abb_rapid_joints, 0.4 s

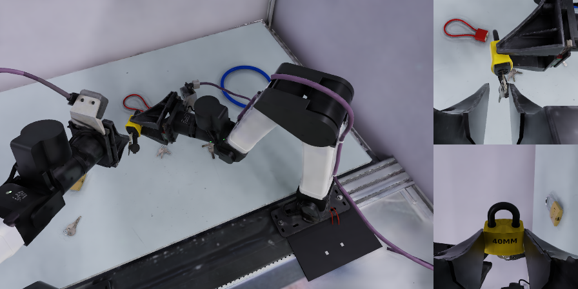R joints 38 105 34 70 -10 89, 321 28 160, 67 75 -1, 1 -3 -100, 43. L joints -40 63 40 1 0 0, 277 76 192, 71 -60 -37, -64 -77 0, 21. Camera -111 -10 700, 48 -18 -86, -37 -93 -1
T_ROB_R: MoveAbsJ [38.1,104.7,33.9,69.7,-10.3,88.7], vmax, fine, tool0;
T_ROB_R: g_MoveTo 43.2;
T_ROB_L: MoveAbsJ [-39.8,62.8,39.9,0.6,0.0,0.3], vmax, fine, tool0;
T_ROB_L: g_MoveTo 21.5;

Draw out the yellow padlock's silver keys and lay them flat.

T_ROB_R: MoveAbsJ [43.6,103.3,31.1,70.4,5.1,90.5], vmax, fine, tool0;
T_ROB_R: g_MoveTo 0.0;
T_ROB_L: MoveAbsJ [-39.8,62.8,39.9,0.6,-0.1,0.3], vmax, fine, tool0;
T_ROB_L: g_MoveTo 21.9;
